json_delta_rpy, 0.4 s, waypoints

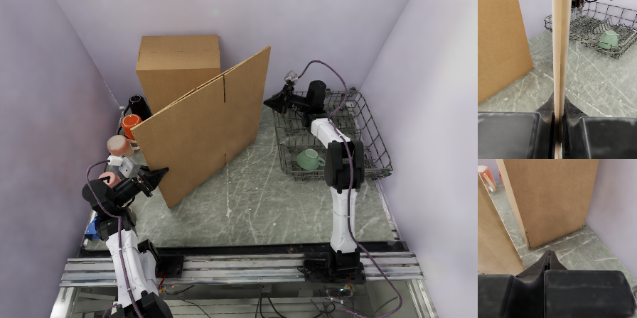R 585 -80 213, 36 93 -1, 93 -36 -2, 0. L 233 249 268, 72 -69 5, -69 -72 -3, 3. Camera -178 9 956, 55 2 -83, 3 -100 0

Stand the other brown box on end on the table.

{"right": {"position": {"x": -0.1, "y": 0.1, "z": -0.3}, "rotation": {"roll": 0.0, "pitch": 0.1, "yaw": 0.1}}, "left": {"position": {"x": 0.0, "y": 0.0, "z": 4.1}, "rotation": {"roll": 0.2, "pitch": -0.6, "yaw": 0.1}, "grip": 0.00}}
